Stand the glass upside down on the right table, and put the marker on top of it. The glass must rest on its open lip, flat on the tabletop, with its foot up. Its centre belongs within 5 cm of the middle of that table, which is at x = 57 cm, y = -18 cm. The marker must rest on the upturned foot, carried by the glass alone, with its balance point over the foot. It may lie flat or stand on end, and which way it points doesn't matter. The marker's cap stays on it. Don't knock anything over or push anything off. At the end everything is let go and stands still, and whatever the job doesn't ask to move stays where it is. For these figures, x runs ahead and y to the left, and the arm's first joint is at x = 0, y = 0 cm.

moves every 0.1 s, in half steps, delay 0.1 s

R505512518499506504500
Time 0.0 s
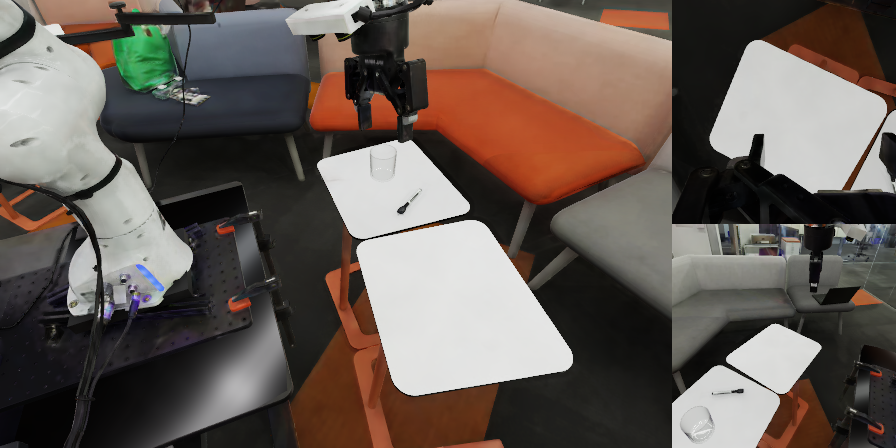C544 R513567367505597476445522580088e401459357

R512524537499514507500
R519540561497522511500
R525548577496526516500
R528554586495530520500
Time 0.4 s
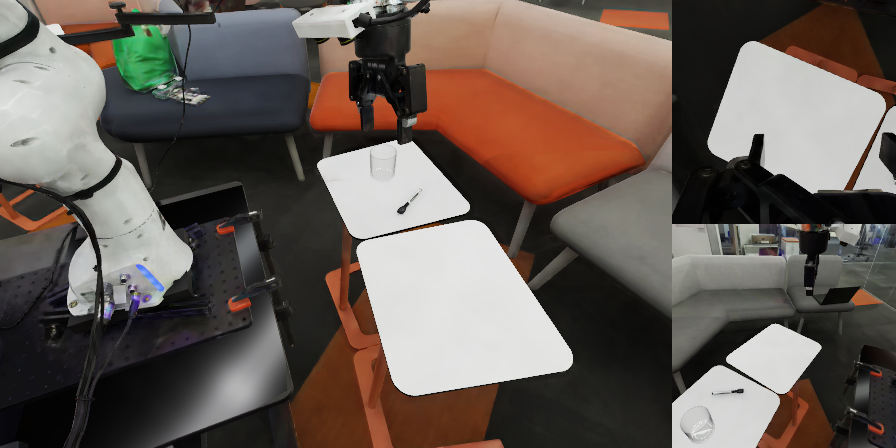C544 R514570372502597476449522583088e406460359

R525540566497524517500
R526540565497524517500
R525540566499528518500
R524544576497530520500
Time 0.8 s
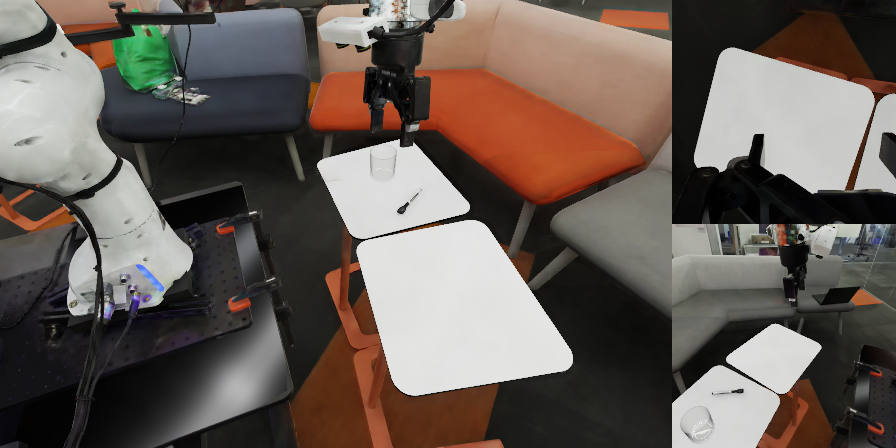C544 R518578382491596475459519589088e421462365

R519534563497524517500
R522538566497524517500
R521540570499528518500
R524544579499532521500
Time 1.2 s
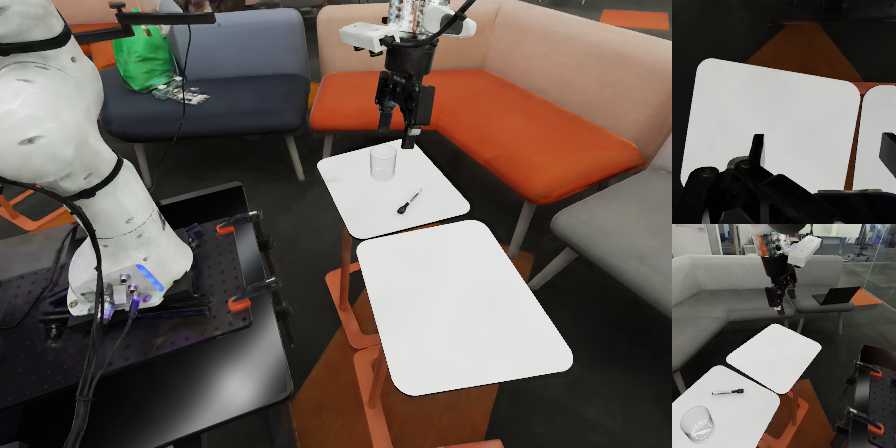C544 R520584390483596476467517593088e431465369

R519534563499524516500
R521538565499524518500
R519542569499528518500
R521544579500532520500
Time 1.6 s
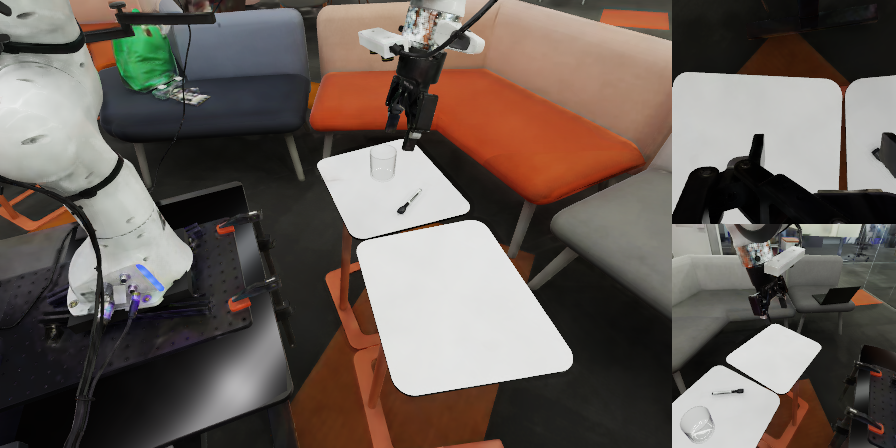C544 R522590399473594479478515596088e441471374

R522550586502534521500
R525554589502534521500
R525552586502534521500
R525554586503534523500
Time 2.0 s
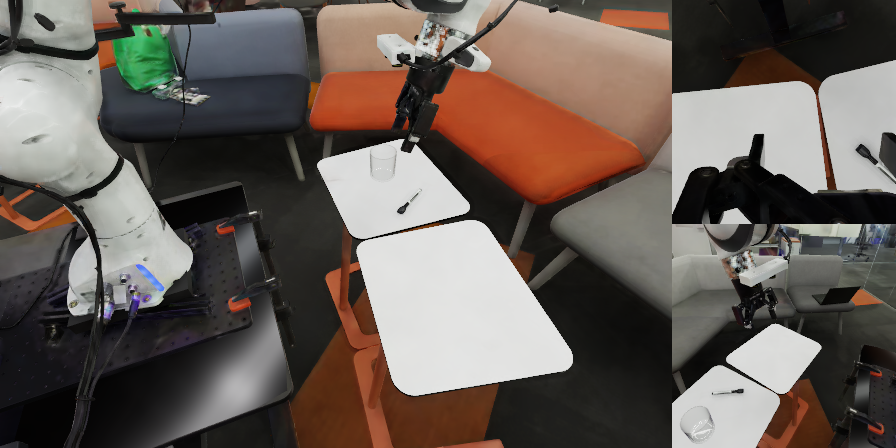C544 R525597411463592486492512599088e452479378

R524552587503534523500
R522550583505534521500
R521550585505534521500
R520552586506536523500
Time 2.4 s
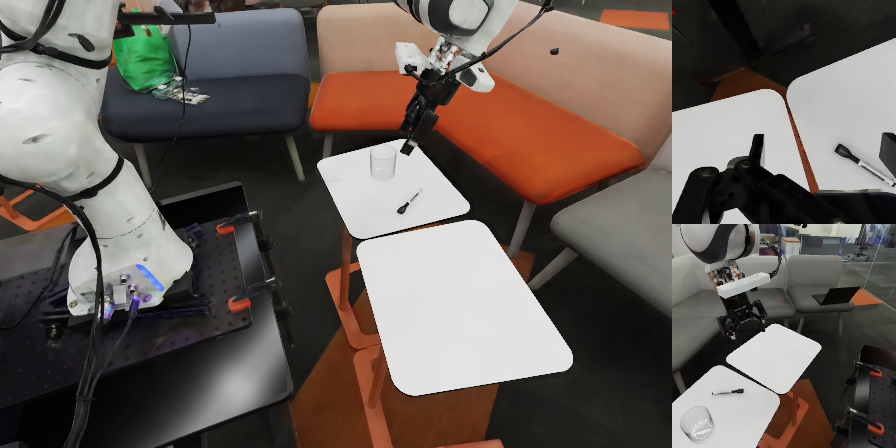C544 R528606422453588495507510599088e462489382

R518546579505532521500
R520548580507534521500
R518550582507536521500
R517544575509534520500
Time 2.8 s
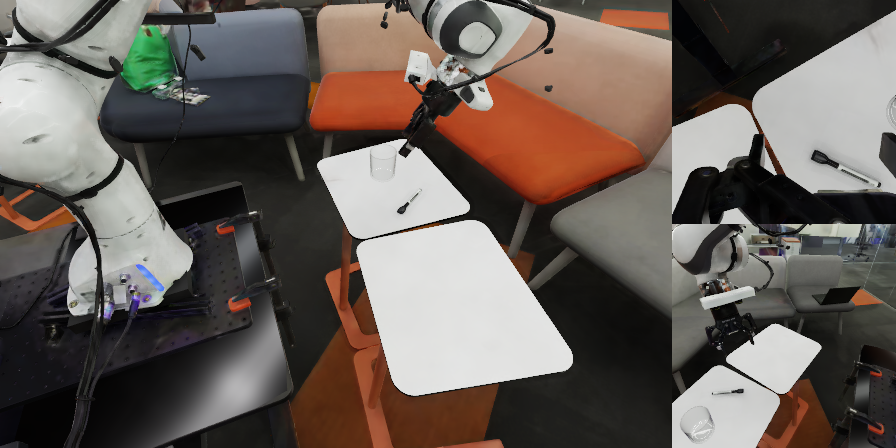C544 R530614433446584506522508597088e469500385

R517546575510534521500
R514546578512536520500
R512538568510532518500
R512542571512536520500
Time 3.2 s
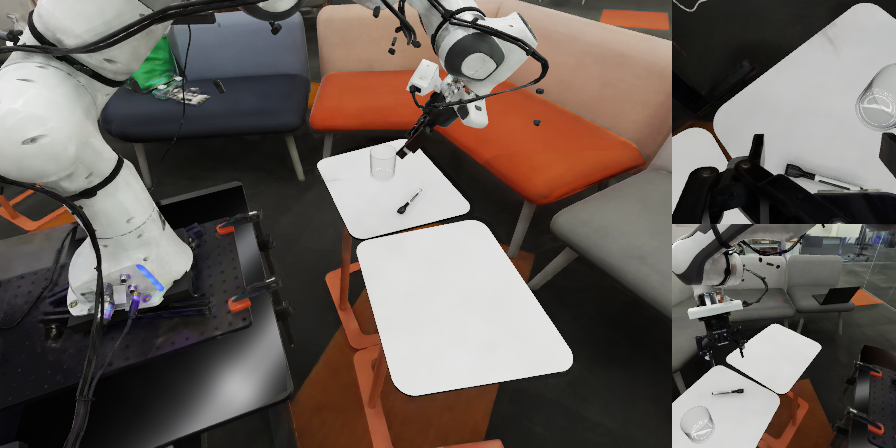C544 R532622445442579521539505592088e474512386

R512548576513540518500
R512540565512534517500
R511548566513536515500
R511550572516540515500
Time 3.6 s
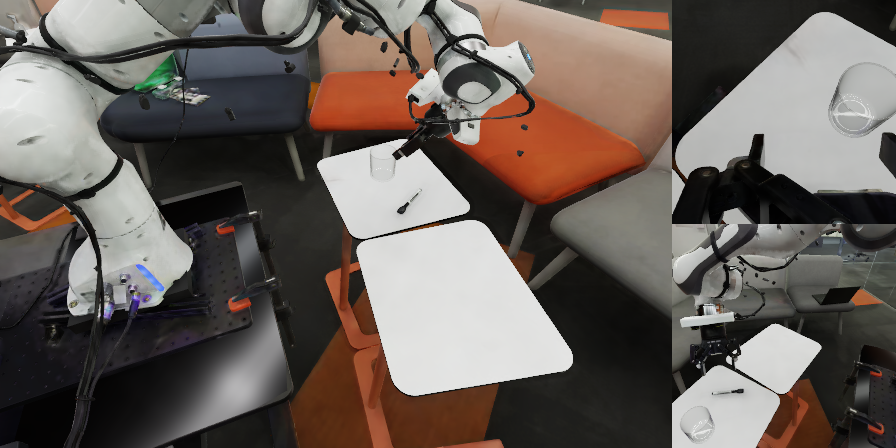C544 R532628453440573533552504585088e477519386

R509538559513534513500
R505538555513534513500
R504534551511532511500
R502530549511532511500
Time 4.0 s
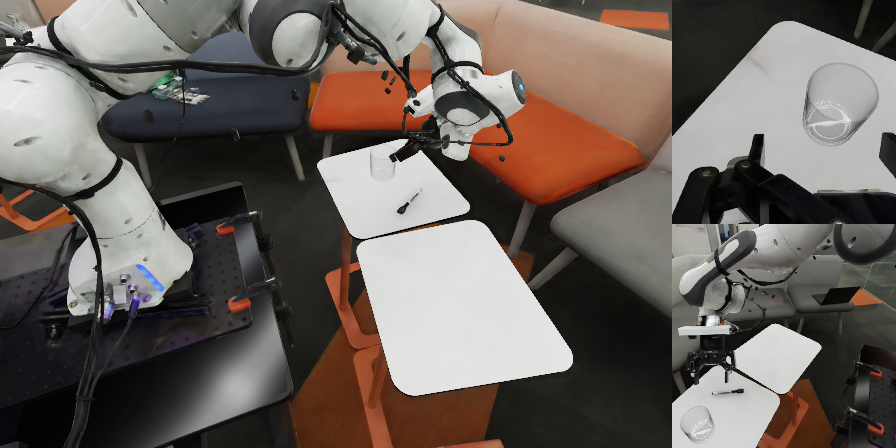C544 R533635461443567547565501576088e479525386

R498524537510524510500
R493520530509522508500
R490516524509522508500
R490512521507520507500
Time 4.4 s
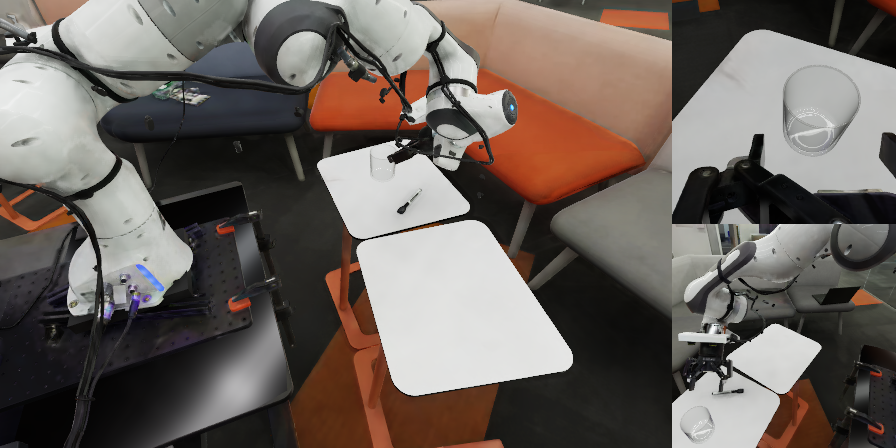C544 R533640467447563558574500568088e479529385

R489512517506518508500
R489510514506516506500
R490510516506516506500
R489510514506514506500
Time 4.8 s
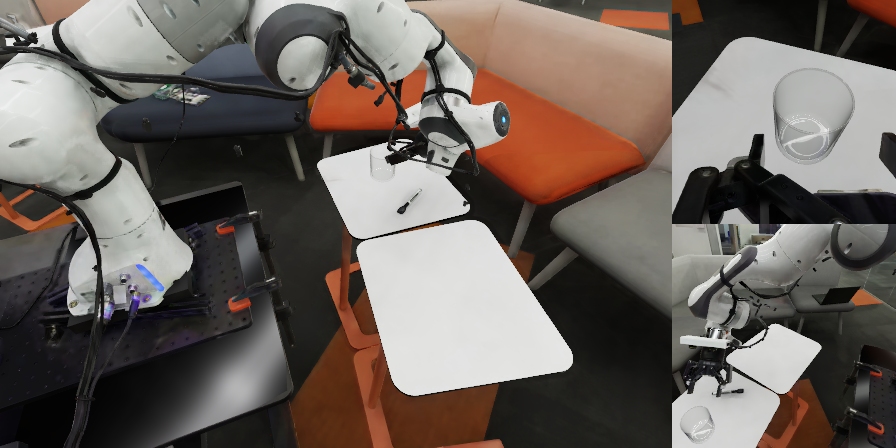C544 R532641469450560562578500563088e480529384

R489508511506512506500
R492504509504508504500
R493502504504506501500
R494500503
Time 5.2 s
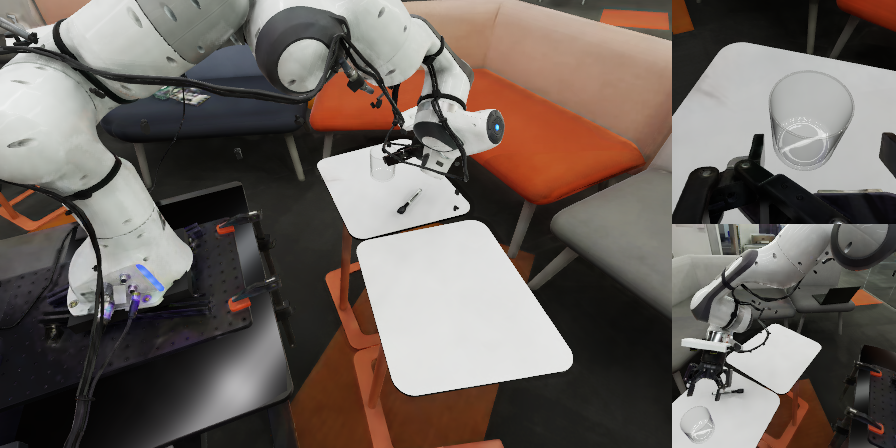C544 R531643471452558565581501559088e480529384

R496498501
R496498501
R496496501
R494498500
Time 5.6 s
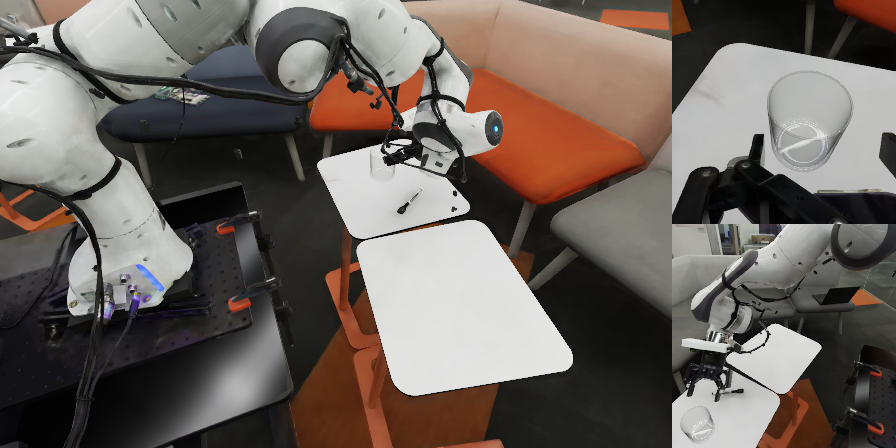C544 R531643471452558566581500558088e480529384

R496496499
R496496499
R499494499
R499494499
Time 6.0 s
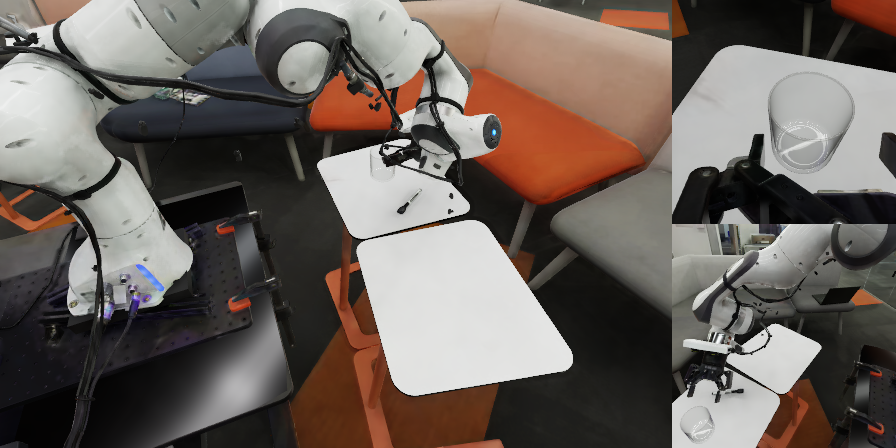C544 R531643471453557567582500558088e480529383

R499494499
R499496499
hold
hold
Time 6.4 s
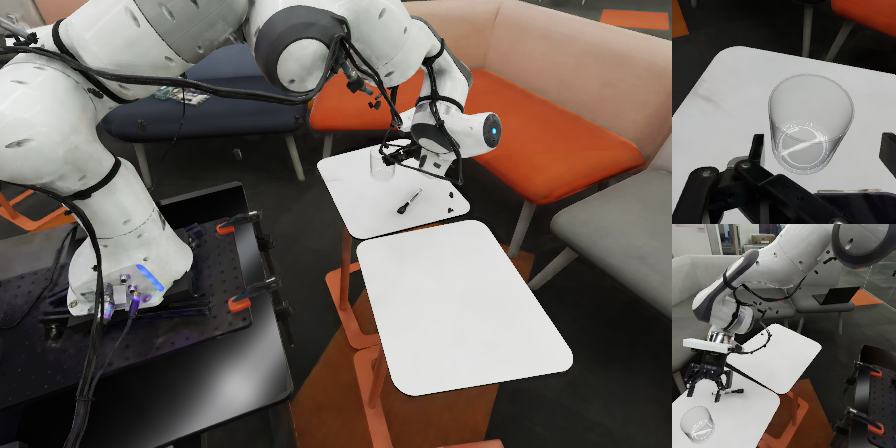C544 R531642471453557567582500558088e480528383

hold
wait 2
R492524514
R485542527
R482548533
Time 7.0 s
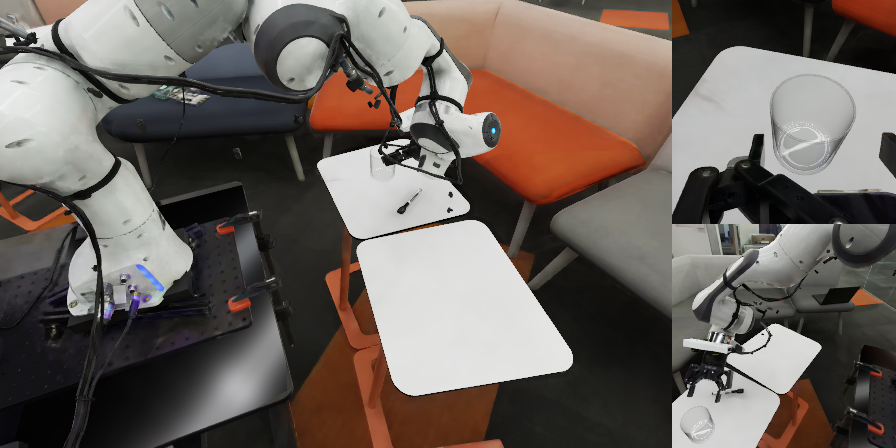C544 R530643472453557567582500558088e480528384

R478550543
R478544546
R482536544
R486530540
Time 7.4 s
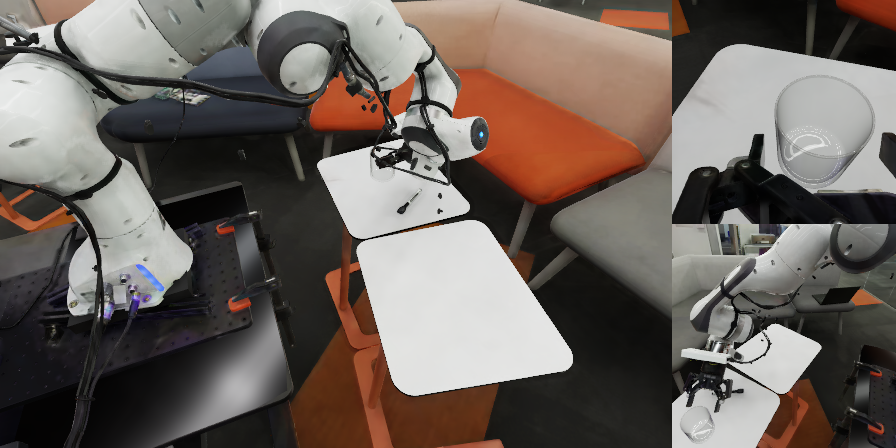C544 R526648476452558566582501558088e479530386

R492524534
R496522530
R496520527
R495520526
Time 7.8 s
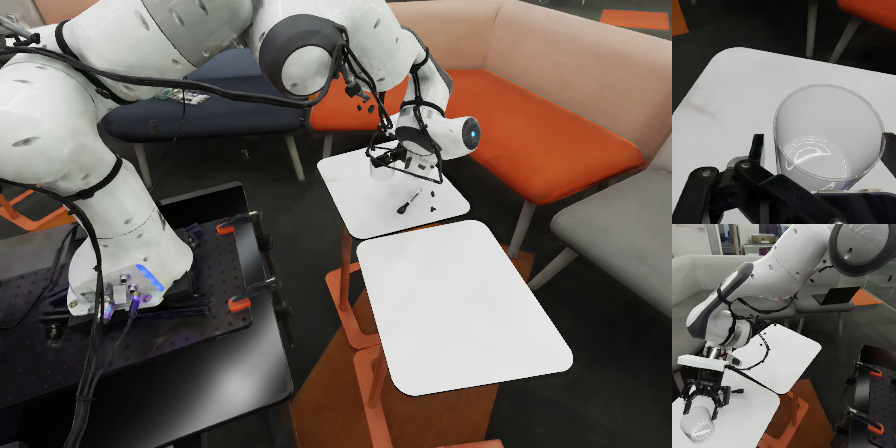C544 R523650479452558566581500558088e479531388

R493520527
R492518526
R496516521
R499516516
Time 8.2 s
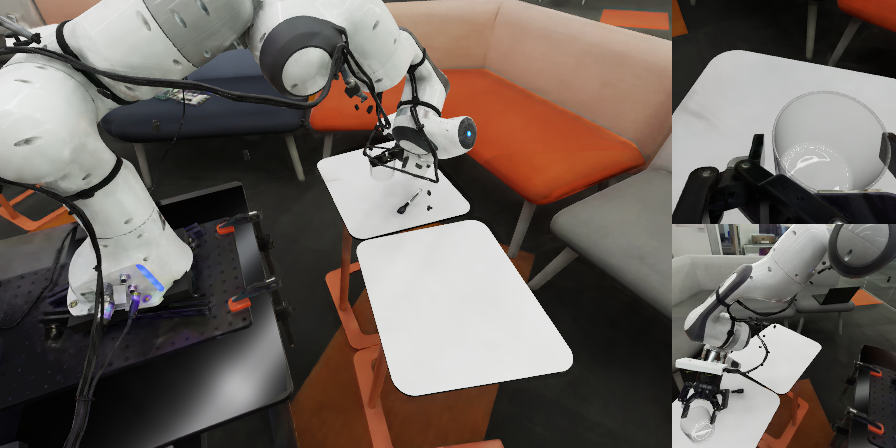C544 R522650481453558566581500558088e479532388

R502514513
R503514511
R503514511
R503514511
R503514511
R504510510
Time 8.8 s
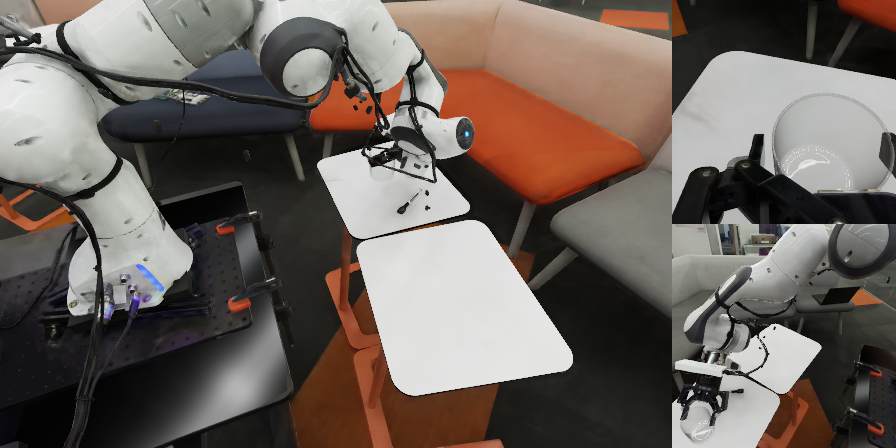C544 R521651482453558566582500558088e479532389

R507506507
R507502504
R506498503
hold
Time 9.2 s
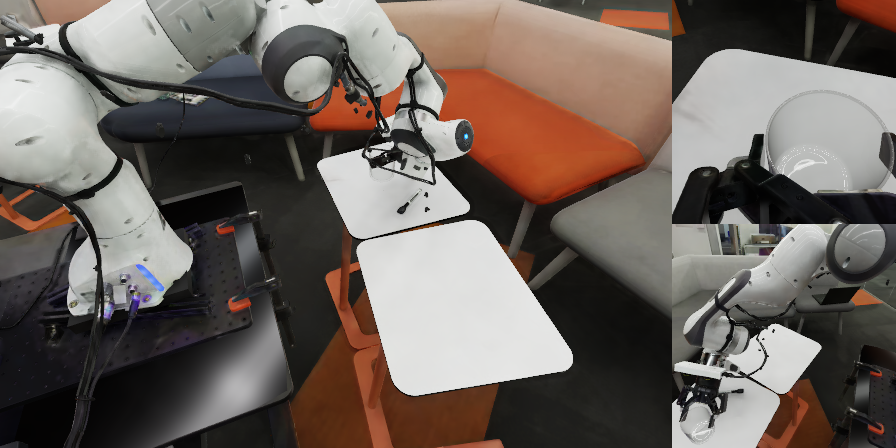C544 R522653483453558567582500558088e479534389

hold
R496498499
R496498499
R496498499
R497498497
R497498497
R497498497
R497498497
R497498497499500501467
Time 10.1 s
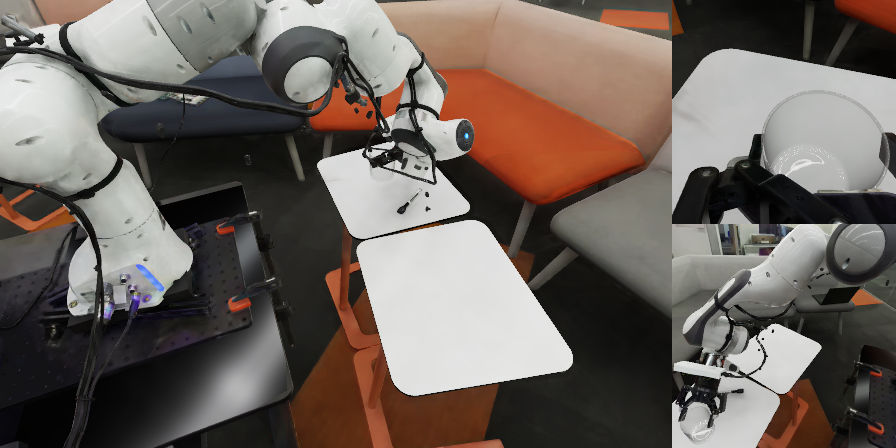C544 R523653484453558567582499558088e479535389

R497498497499500501467
R497498497499500501470
R497498497499500501474
R497498497499500501474
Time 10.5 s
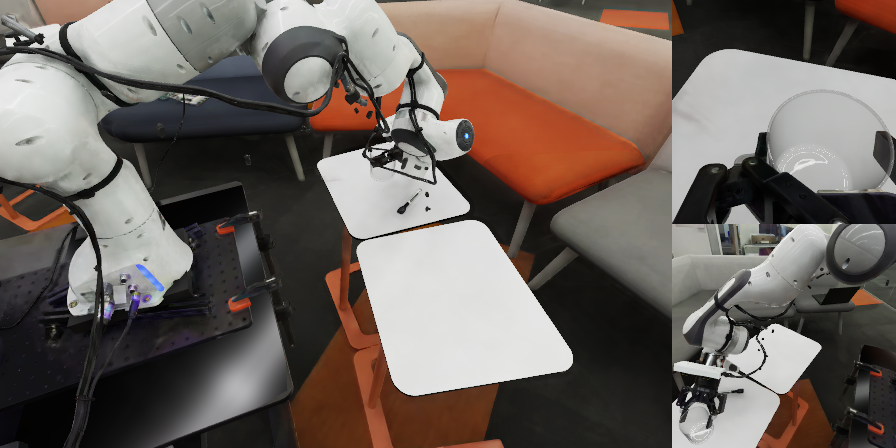C544 R522652484453557567582499558081e479534389

R497498497499500501474
R497498497
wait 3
R501480487496500499490
R501460479493500496490
R509436445480500486490
R514418414467502476490
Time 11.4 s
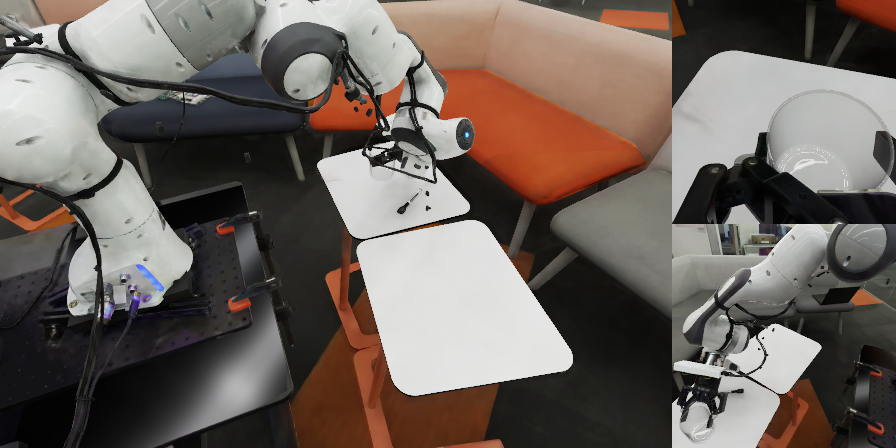C544 R522651482453558566582501557081e478532389

R515424392457502470490
R510434384454500467490
R500454402460500472490
R496472404460500472490
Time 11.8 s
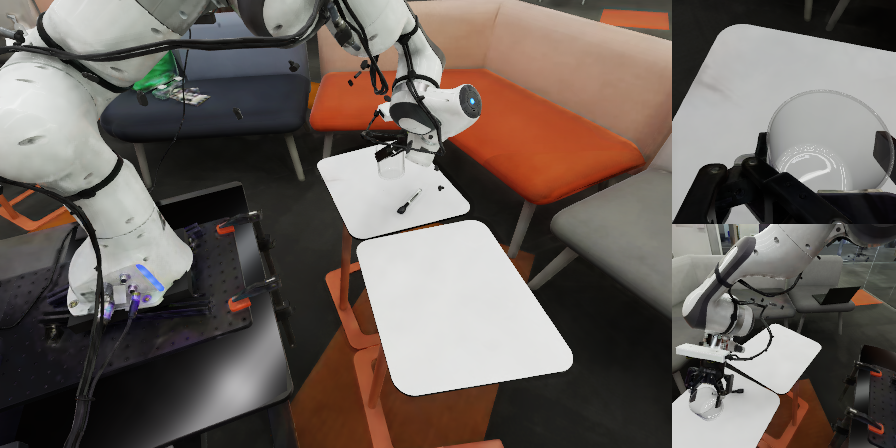C544 R527641468463575555583501556081e474513388

R499486404460500472490
R500492417464500474490
R504492415464500474490
R510492412463500472490
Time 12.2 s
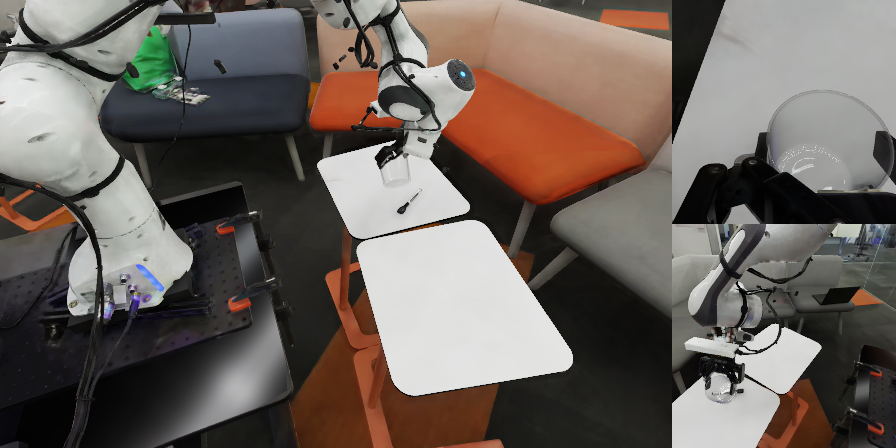C544 R527640455472587541584502555081e468502390

R509490425467498474490
R510492421466498472490
R512492419464498471490
R510494429469498475490
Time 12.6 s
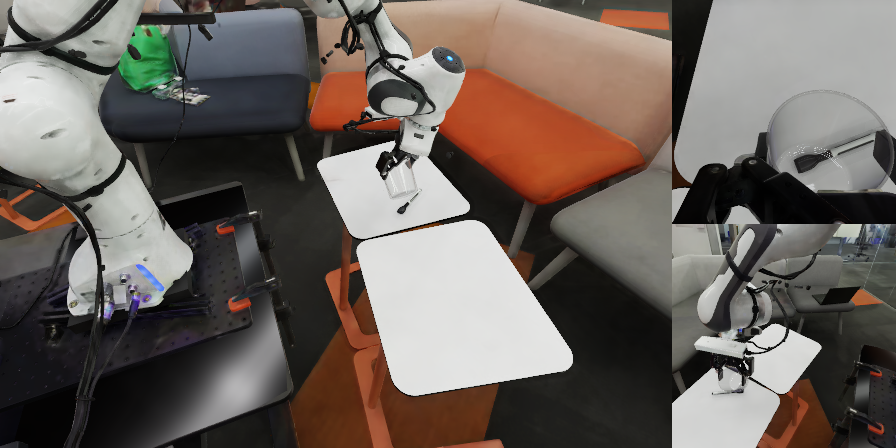C544 R530641442482595525585502553081e463497393

R512496428467498474490
R514498422464496474490
R515498430469496475490
R516498429469496475490
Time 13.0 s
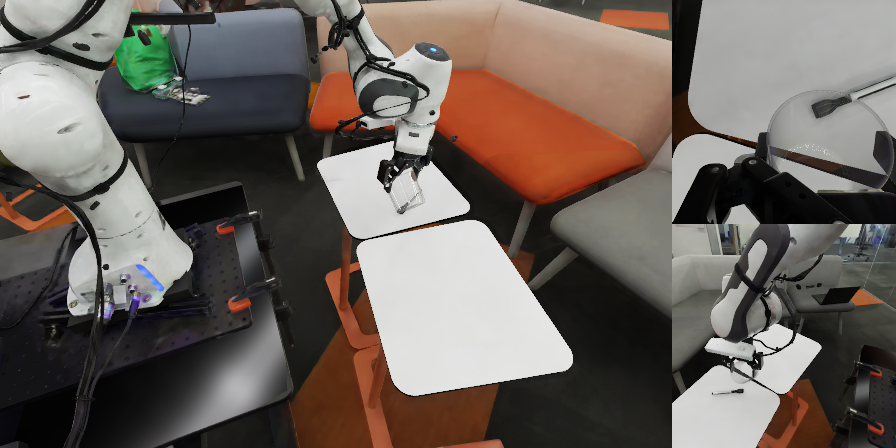C544 R531642430491599510585503552081e459494396

R517500428467496474490
R517500436470496476490
R519504435469494475490
R522512432467494474490
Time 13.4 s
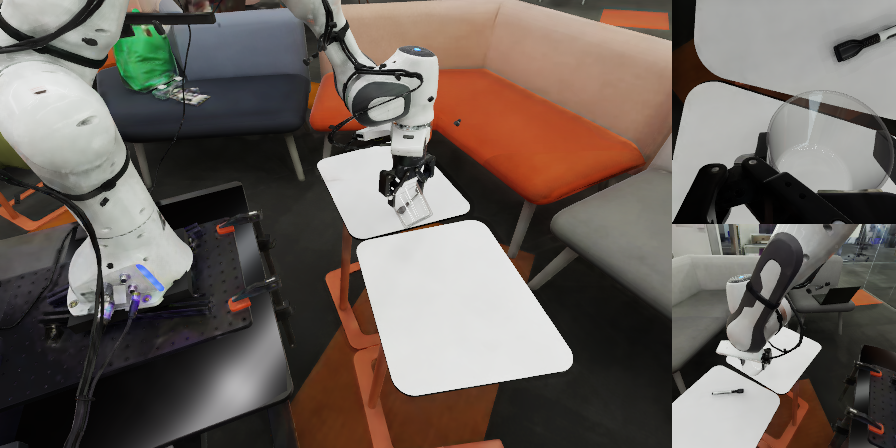C544 R533643416501600492587503550081e454494402

R523516439469492475490
R526526436467492474490
R529532433466492475490
R530534437467492476490
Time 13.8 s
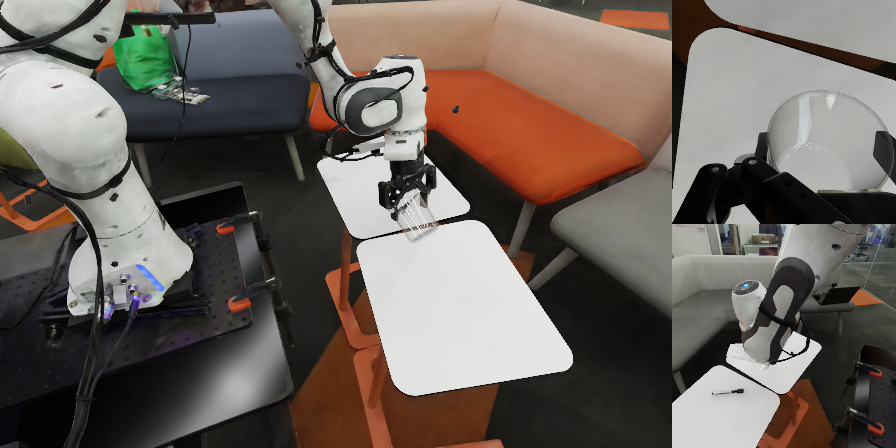C544 R534645403511596476588502548081e450497409

R533542440467490476490
R533544449469490478490
R533544457471488481490
R532540467476488482490
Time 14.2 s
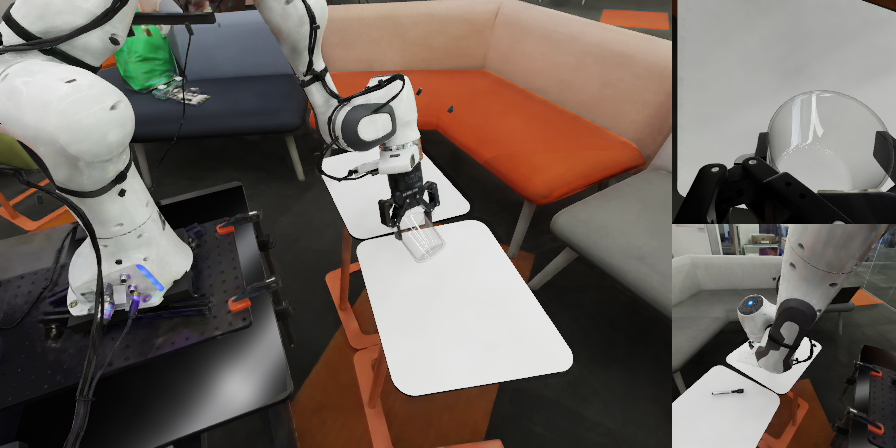C544 R536649393517591463589502546081e448504417

R531534480480486486490
R531530491484486488490
R530528501489486492490
R530526507490486493490
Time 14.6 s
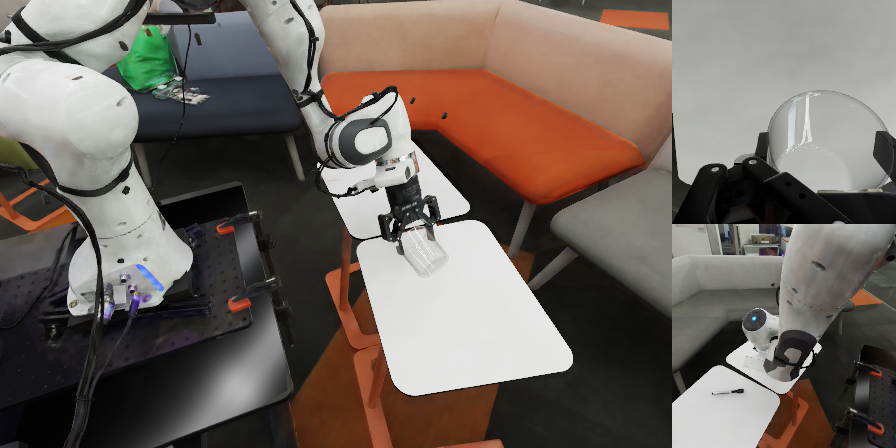C544 R536653386522587455589501546081e446512423

R527526510491488494490
R527526510493488493490
R526526511493486493490
R523526511493486496490
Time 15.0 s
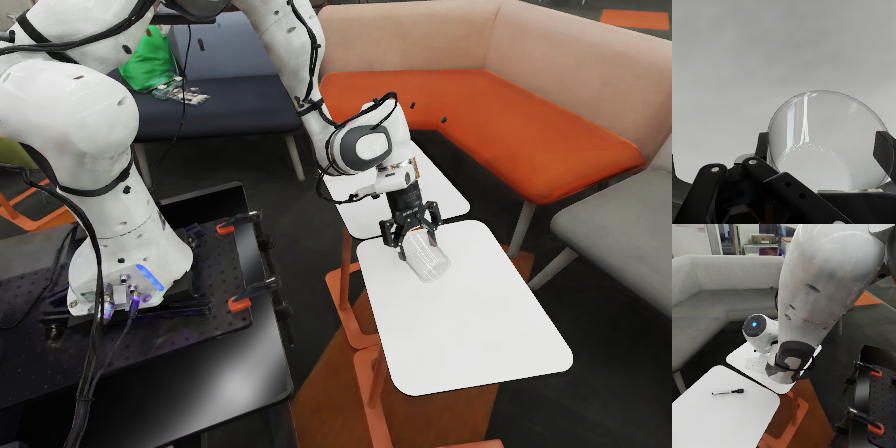C544 R538655384524585452589501545081e446516424

R520522514493486496490
R521518518496486496490
R520514522497486497490
R519512524497488497490
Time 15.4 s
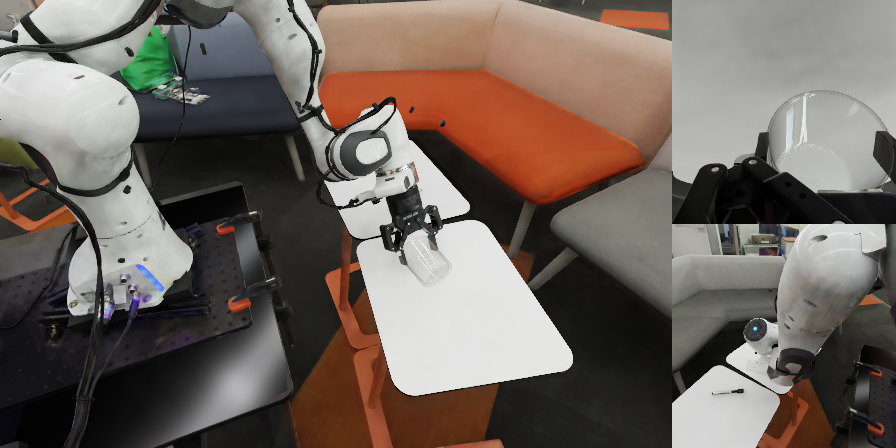C544 R538657383525583451589501546081e446519425

R517510522499488499490
R517510522499488499490
R514510520497488500490
R509508511497492500490
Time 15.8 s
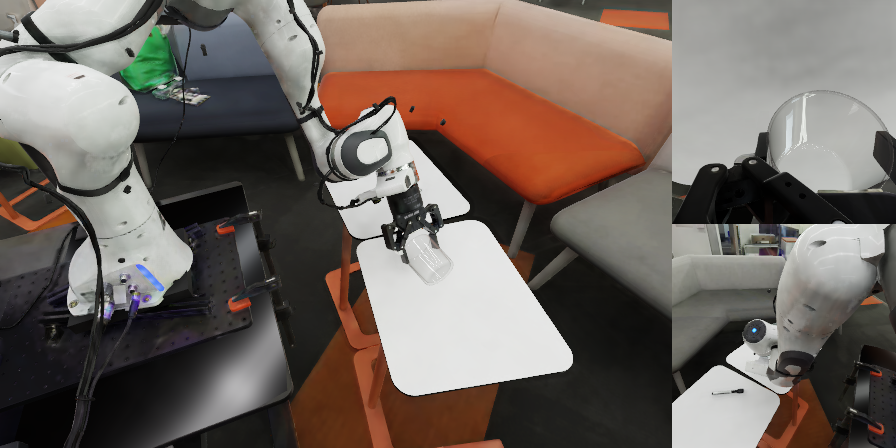C544 R539657384527583451588500548081e445520426

R506506506
hold
hold
hold
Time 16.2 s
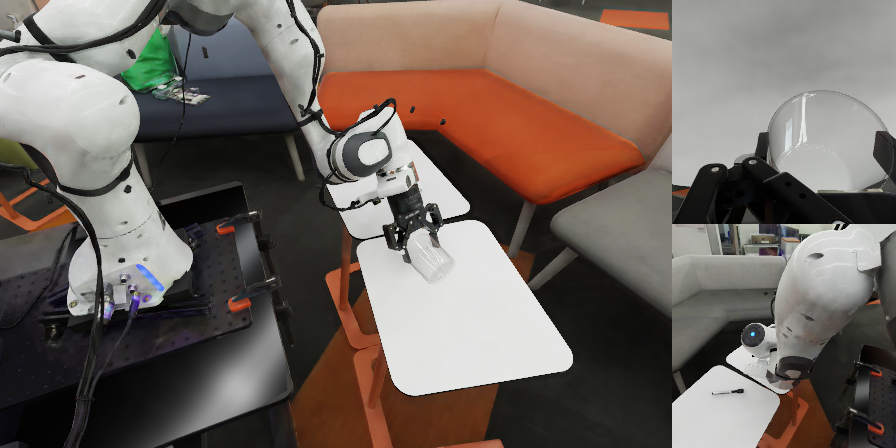C544 R540659386528582451586500551081e445522427

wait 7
R499506501
R500512503
R500516503
R499518501
R499520501
R497522500
R497520500501500501514
R499518501503500500507
R500516503503500500507
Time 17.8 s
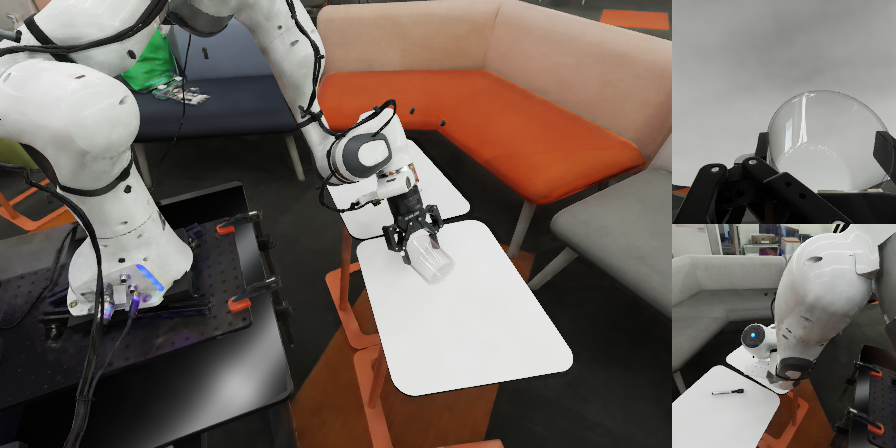C544 R540659385528582451586501551084e445523427

R500516503
R499516501
R499516501
R499514501
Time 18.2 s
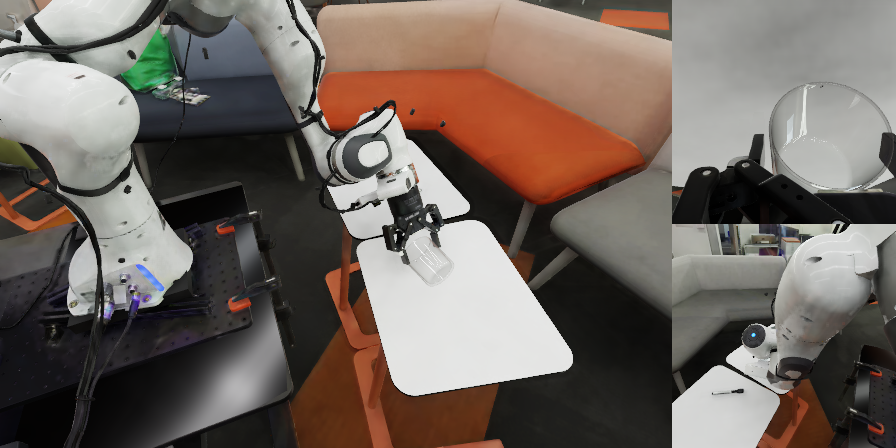C544 R540660385528582451586500551088e446523427

R501512501
R501508501
R501504501
hold
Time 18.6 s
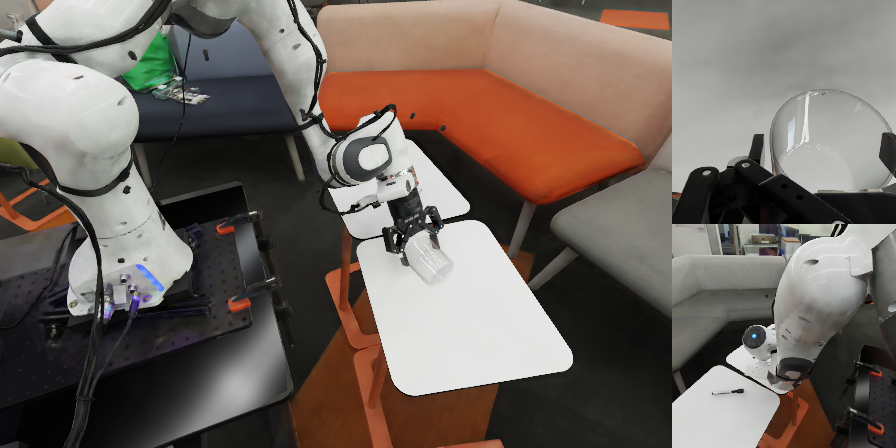C544 R540661385528583452586500551088e447523426

R500494500501500501500
R497486500506502503500
R497480497513502507500
R494474497520500511500
R493468499530500518500
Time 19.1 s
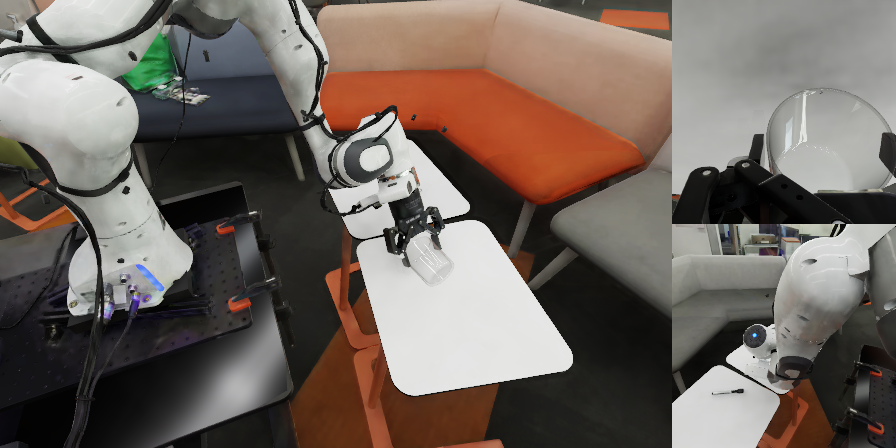C544 R541662385528584453586500551088e449522424

R489464497537500525500
R487462499546500530500
R487460499551500530500
R489462500553498532500
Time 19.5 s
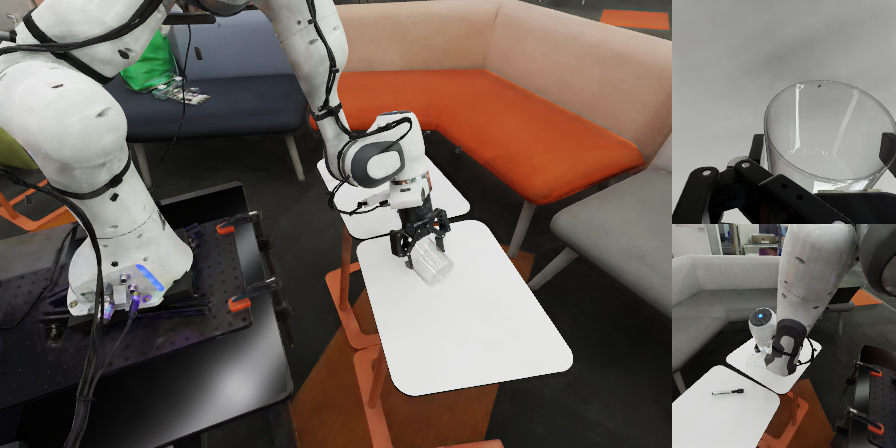C544 R542661384519592467587500550088e459514411

R489464500553498532500
R484470502553498535500
R485478504553498535500
R486484509553496535500
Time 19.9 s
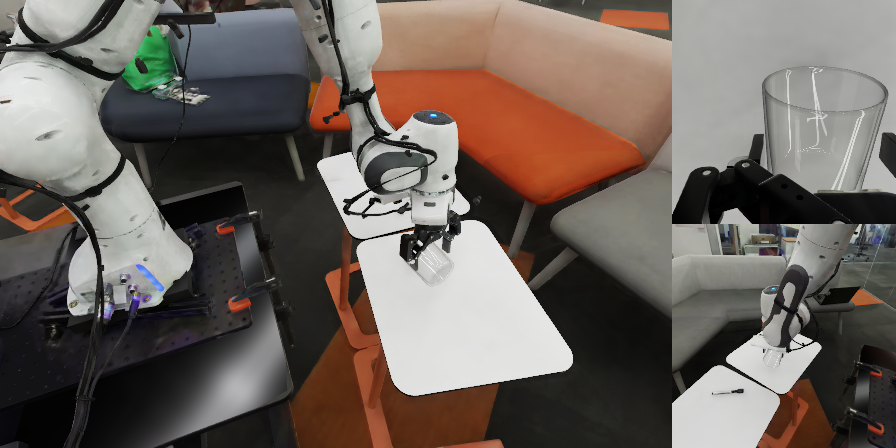C544 R544658382506600493587499550088e471504384

R486492509551496533500
R486496512551496533500
R485502513551498533500
R488510516553498535500
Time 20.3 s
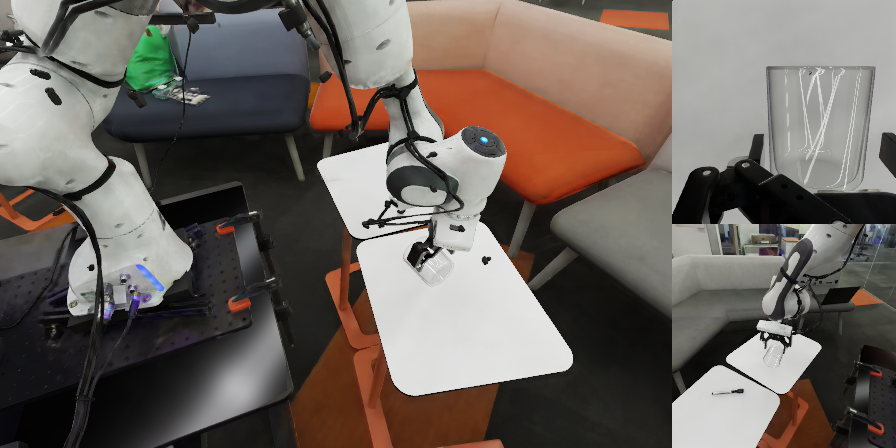C544 R544655380491598518587499550088e475503362

R489518517553498535500
R492522517554498533500
R495524517554498533500
R496526518554498533500
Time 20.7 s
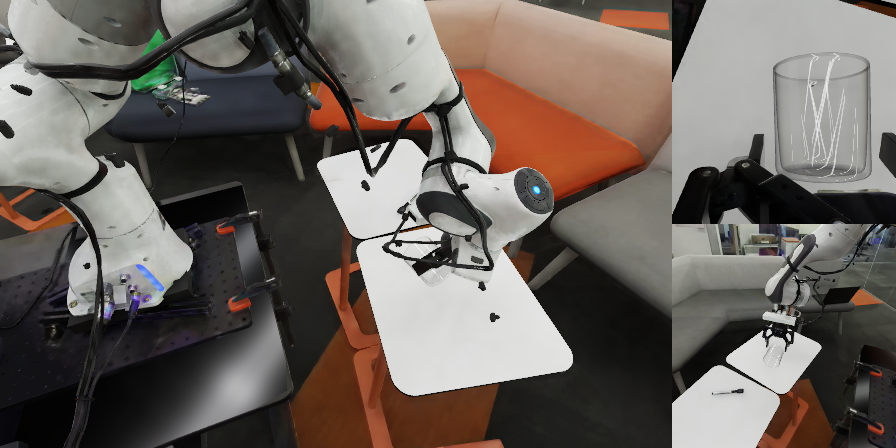C544 R543655378475587543587500550088e478512347

R499526518556498532500
R500528523551498530500
R500532523548498528500
R500532525539498523500
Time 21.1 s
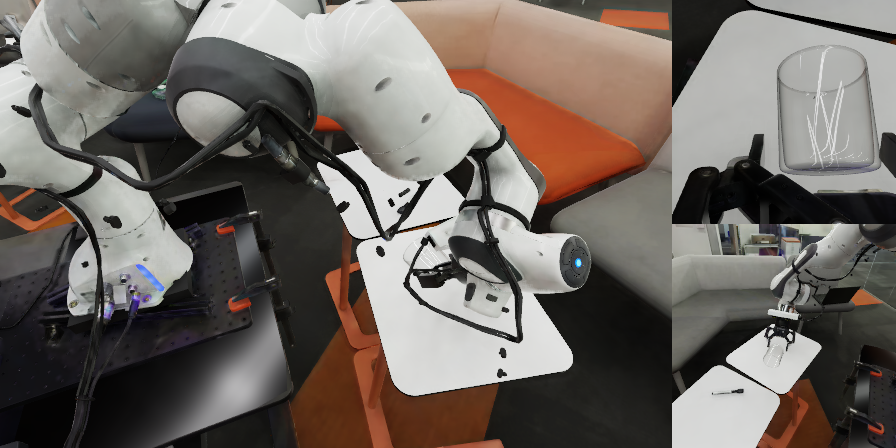C544 R543656377465572560587500550088e480524339

R499532527531498519500
R496526527521498512500
R495516528514498508500
R492508526510498507500
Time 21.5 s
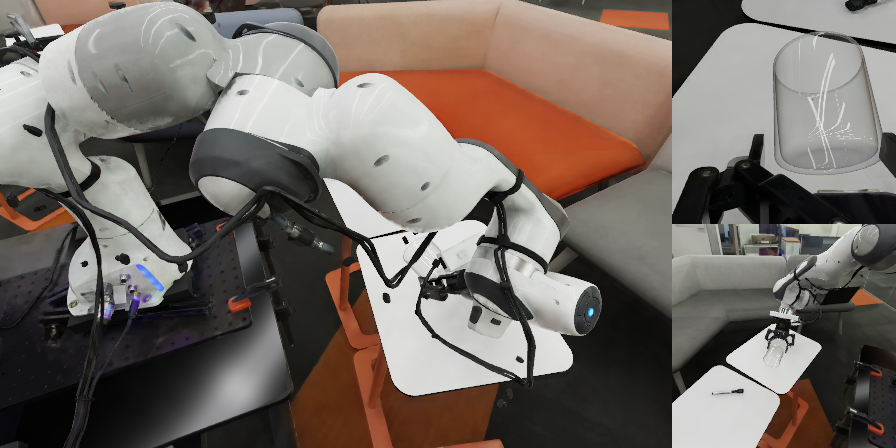C544 R544660377461561569587499550088e481538335

R488500524507498507500
R486498523506498508500
R482500521506498508500
R485504519504498507500
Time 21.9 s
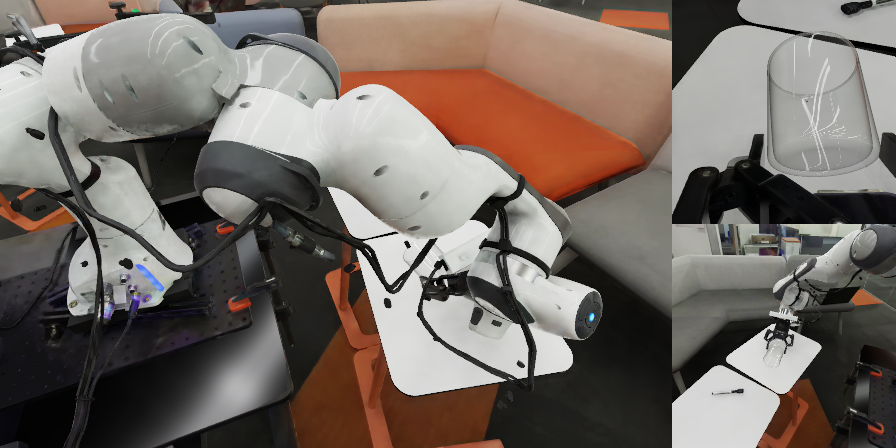C544 R545660379461559571587498550088e481541335

R490508513
R494506506
R497504500
R499500496
